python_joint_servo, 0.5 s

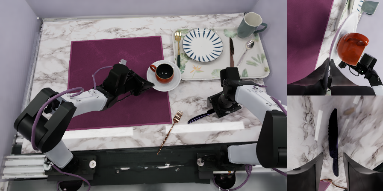R joints -3 86 40 -39 9 67, 220 -306 18, 6 -16 -98, -94 -35 0, 45. L joints -37 104 46 26 14 -82, 324 -24 84, 52 -68 -52, 32 -41 86, 5. Camera -22 3 839, 36 0 -93, -2 -100 -1
right.servo_j([-0.048, 1.506, 0.702, -0.684, 0.163, 1.162])
right.gripper.move(0.045)
left.servo_j([-0.646, 1.823, 0.806, 0.456, 0.242, -1.425])
left.gripper.move(0.005)

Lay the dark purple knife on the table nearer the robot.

right.servo_j([-0.047, 1.519, 0.686, -0.663, 0.161, 1.159])
right.gripper.move(0.044)
left.gripper.move(0.000)
